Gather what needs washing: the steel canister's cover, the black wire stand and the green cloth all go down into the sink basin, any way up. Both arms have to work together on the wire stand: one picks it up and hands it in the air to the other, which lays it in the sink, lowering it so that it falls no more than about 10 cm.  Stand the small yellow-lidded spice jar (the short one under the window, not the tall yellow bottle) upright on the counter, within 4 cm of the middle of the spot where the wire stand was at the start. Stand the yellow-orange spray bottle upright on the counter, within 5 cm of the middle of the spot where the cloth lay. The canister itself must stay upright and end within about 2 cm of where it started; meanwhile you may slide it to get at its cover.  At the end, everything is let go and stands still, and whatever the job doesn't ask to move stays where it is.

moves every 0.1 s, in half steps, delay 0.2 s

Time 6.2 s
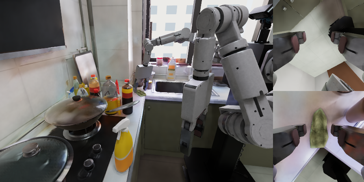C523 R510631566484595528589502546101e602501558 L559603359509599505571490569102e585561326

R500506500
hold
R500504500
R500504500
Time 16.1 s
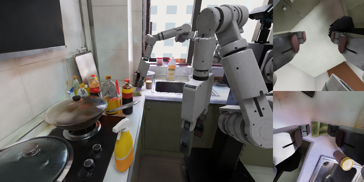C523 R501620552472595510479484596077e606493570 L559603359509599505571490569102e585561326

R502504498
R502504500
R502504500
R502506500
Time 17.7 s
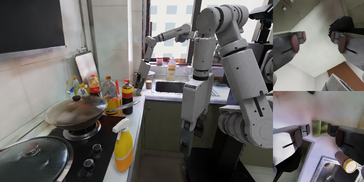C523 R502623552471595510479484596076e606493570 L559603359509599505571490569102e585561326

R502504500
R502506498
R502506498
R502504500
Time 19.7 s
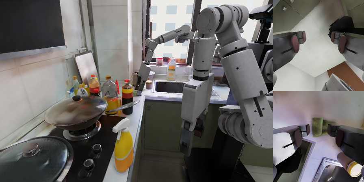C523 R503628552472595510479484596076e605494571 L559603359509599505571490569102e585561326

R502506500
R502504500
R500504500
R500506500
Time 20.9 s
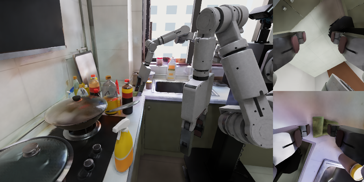C523 R503631552472595510479484597076e604496571 L559603359509599505571490569102e585561326

hold
hold
hold
hold
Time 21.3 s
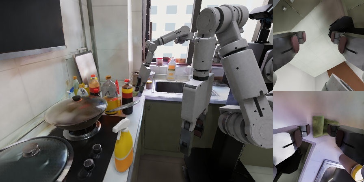C523 R504632552472595510479484597077e604496571 L559603359509599505571490569102e585561326

hold
R498500498498500500487
R497498495498500500487
R495498493
R498500491500500500488
R499502494500500500490
R501500494
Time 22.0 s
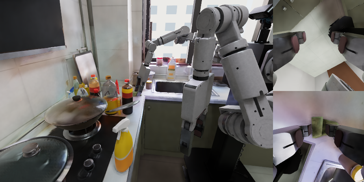C523 R503632552472595510480484597056e604497571 L559603359509599505571490569102e585561326

R501500494500500500492
R501500494500500500494
R501500494
R499498494500500500495
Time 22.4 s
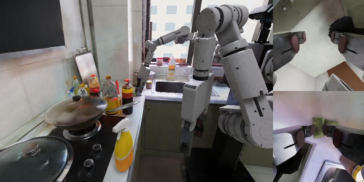C523 R503632551472595509480484597045e604497570 L559603359509599505571490569102e585561326

R502498492
R502494492
R502490492498500500494
R499494496
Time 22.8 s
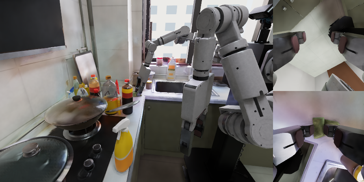C523 R503632549472595510480484597040e604497569 L559603359509599505571490569102e585561326

hold
hold
hold
hold
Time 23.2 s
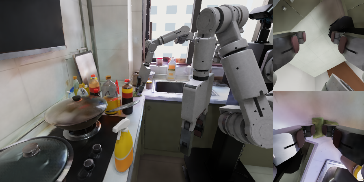C523 R503631549472595509480485597034e604496569 L559603359509599505571490569102e585561326

hold
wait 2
R502498498502500498532
R504498499503500497532
R503498497500500498510
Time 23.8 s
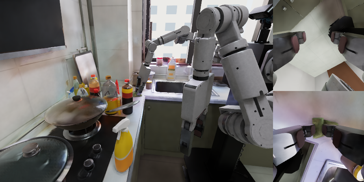C523 R503631549472596510480485597044e604496569 L559603359509599505571490569102e585561326

R502498498500500498500
R502496498
R500500498
hold
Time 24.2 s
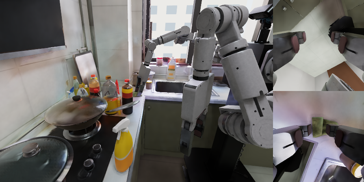C523 R504630549474596510480484597065e603497567 L559603359509599505571490569102e585561326

hold
R500504500
R500506500
R500506500
R500504500
R500504500
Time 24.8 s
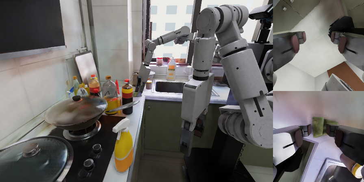C523 R504630549474596510480484597065e603497567 L559603359509599505571490569102e585561326

R500506500
R500506500
R500504500
R500504500
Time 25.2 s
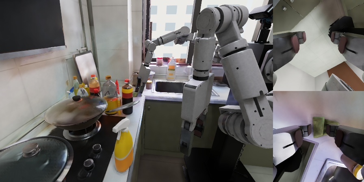C523 R504631548474596510480484597065e603498567 L559603359509599505571490569102e585561326

R500506500
R500504500
R500504500
R500504500
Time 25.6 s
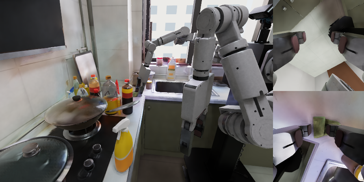C523 R504632548474596510479484597065e603498567 L559603359509599505571490569102e585561326

R500504500
R500504500
R500504500
R500504500
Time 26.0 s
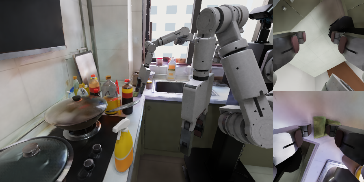C523 R504633548474596510479484597065e603498567 L559603359509599505571490569102e585561326

R500500500
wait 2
R500498500
R500496500
hold
R500496498500500500491
R501496496500500500491
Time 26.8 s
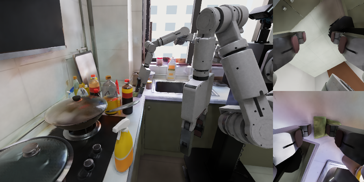C523 R504633548474596510479484597065e603499567 L559603359509599505571490569102e585561326

R501498494500500500495
R502498492500500500494
R502498492
R501498496
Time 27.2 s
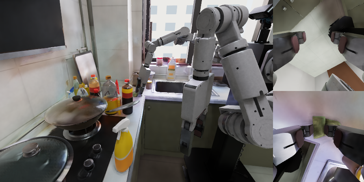C523 R504633547474596510479484597050e603498566 L559603359509599505571490569102e585561326

R501494494
R502490490
R503486488
R503484488
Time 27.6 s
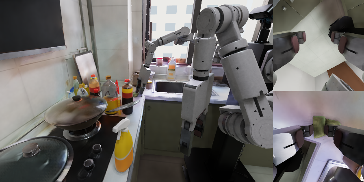C523 R505633546474596510479484597050e603498566 L559603359509599505571490569102e585561326

R501486488500500500492
R501488488500500500492
R502492492
R500496498
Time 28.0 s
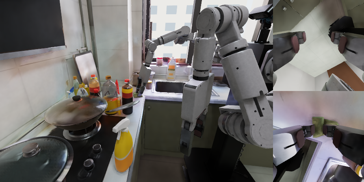C523 R506630544474596510479484596040e603497564 L559603359509599505571490569102e585561326

hold
hold
hold
hold
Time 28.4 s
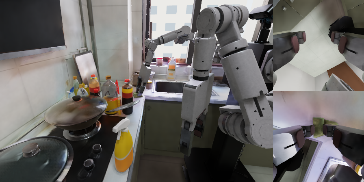C523 R506630543474596510479484596041e603496563 L559603359509599505571490569102e585561326

hold
R500500500510502502527
R502500500519504506527
R503504497511502505508
R501508496
R500510500
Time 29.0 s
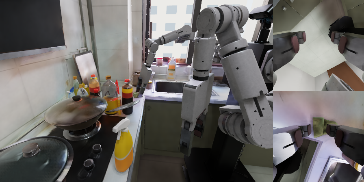C523 R506630542472595517482477596067e603496558 L559603359509599505571490569102e585561326

R500506500
R500506500
R500508500
R500508502
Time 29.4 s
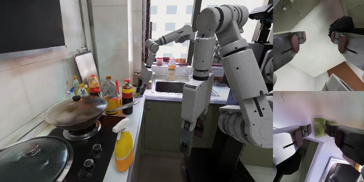C523 R506630542472594518482477595066e603496557 L559603359509599505571490569102e585561326

R500506500
R500506500
R500506500
R500504500
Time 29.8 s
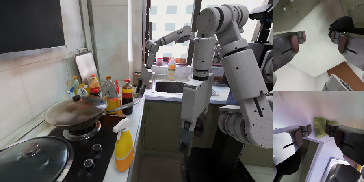C523 R506632542472594518482477595066e603497557 L559603359509599505571490569102e585561326

R500504502500500500490
R499504504500500500490
R499504504
hold
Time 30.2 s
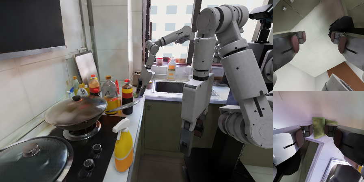C523 R506633542472594518482477595055e603497557 L559603359509599505571490569102e585561326

R500502502500500500493
R499502504500500500493
R499502506
R499502504
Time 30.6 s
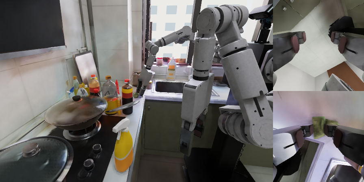C523 R505633542472594518482477595049e603497557 L559603359509599505571490569102e585561326

R500502502502500500490
R500502502500498500490
R500504500500498500496
R500502498500500500495
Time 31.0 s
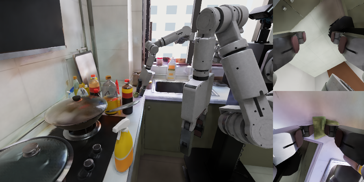C523 R505633543472594518482476595039e603497557 L559603359509599505571490569102e585561326

R500502500500500500509
hold
R500500500500500498506
hold
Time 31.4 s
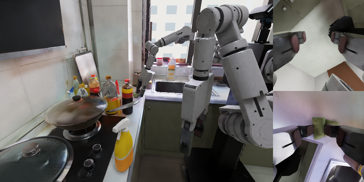C523 R505634543472594518481476595028e603498557 L559603359509599505571490569102e585561326

R500500500500500500507
hold
R500500500500500500505
hold
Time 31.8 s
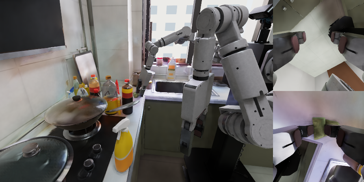C523 R505634544472594518481476595031e602498557 L559603359509599505571490569102e585561326

R500500500500500500506
hold
R500500500500500500506
hold
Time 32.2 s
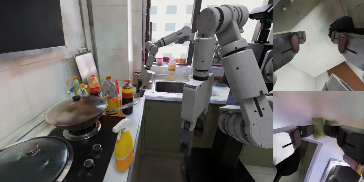C523 R505634544472594518481476595030e602498557 L559603359509599505571490569102e585561326

R500500500500500500506
hold
R500500500500500500507
hold
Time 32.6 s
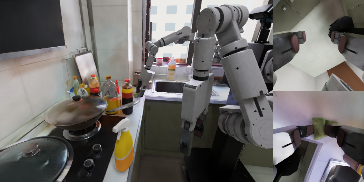C523 R505634544472594518481476595030e602498557 L559603359509599505571490569102e585561326

R500500500500500500506
hold
R500500500500500500507
hold
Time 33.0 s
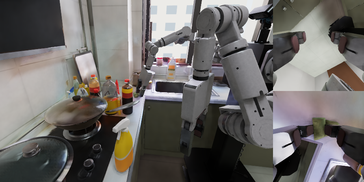C523 R505634544472594518481476595030e602498557 L559603359509599505571490569102e585561326

R500500500500500500507
hold
R500500500500500500506
hold
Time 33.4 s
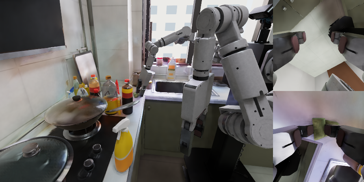C523 R505634544472594518481476595031e602498557 L559603359509599505571490569102e585561326

R500500500500500500506
hold
R500500500500500500507
hold
R500500500500500500505
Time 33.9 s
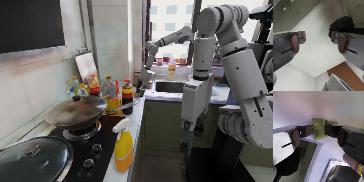C523 R505634544472594518481476595031e602498557 L559603359509599505571490569102e585561326

hold
R500500500500500500506
hold
R500500500500500500505
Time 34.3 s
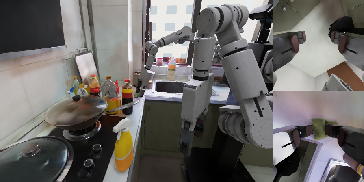C523 R505634544472594518481476595031e602498557 L559603359509599505571490569102e585561326

hold
R500500500500500500505
hold
hold
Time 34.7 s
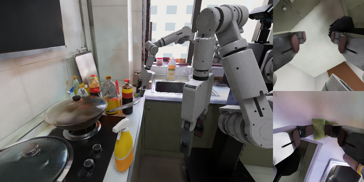C523 R505634544472594518481476595030e602498557 L559603359509599505571490569102e585561326

hold
hold
hold
hold
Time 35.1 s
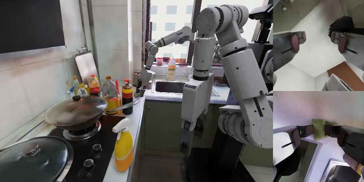C523 R505634544472594518481476595030e602498557 L559603359509599505571490569102e585561326

hold
hold
R500500500500500500505
hold
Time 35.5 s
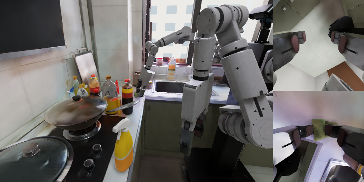C523 R505634544472594518481476595030e602498557 L559603359509599505571490569102e585561326

hold
hold
hold
hold
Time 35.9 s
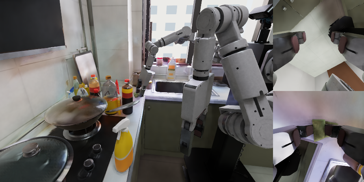C523 R505634544472594518481476595030e602498557 L559603359509599505571490569102e585561326

hold
hold
R500500500500500500505
hold
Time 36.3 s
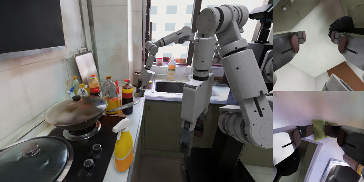C523 R505634544472594518481476595030e602498557 L559603359509599505571490569102e585561326

R500500500500500500506
hold
R500500500500500500507
hold
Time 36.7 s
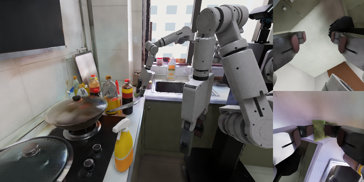C523 R505634544472594518481476595030e602498557 L559603359509599505571490569102e585561326

R500500500500500500507
hold
R500500500500500500506
hold
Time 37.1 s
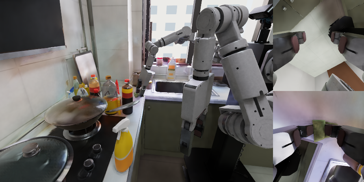C523 R505634544472594518481476595031e602498557 L559603359509599505571490569102e585561326

R500500500500500500507
hold
R500500500500500500507
hold
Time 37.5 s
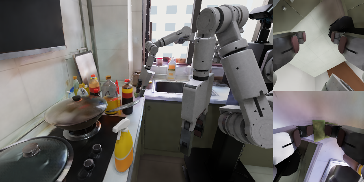C523 R505634544472594518481476595030e602498557 L559603359509599505571490569102e585561326

R500500500500500500507
hold
R500500500500500500507
hold
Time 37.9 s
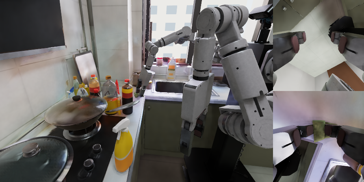C523 R505634544472594518481476595030e602498557 L559603359509599505571490569102e585561326

R500500500500500500505
hold
R500500500500500500507
hold
